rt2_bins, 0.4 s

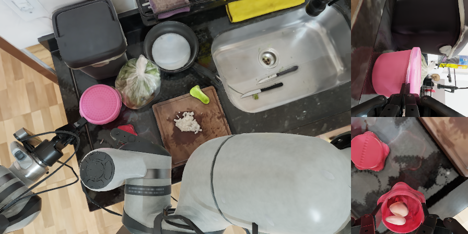R 311 95 70, -1 -1 -100, -64 -77 1, 62. L 501 205 82, 50 -85 -17, 9 -15 99, 2. Camera 289 -51 861, 17 -5 -98, -31 -95 0

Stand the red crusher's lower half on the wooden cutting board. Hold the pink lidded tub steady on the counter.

0 132 69 128 128 128 41 192 120 123 128 128 128 158 255
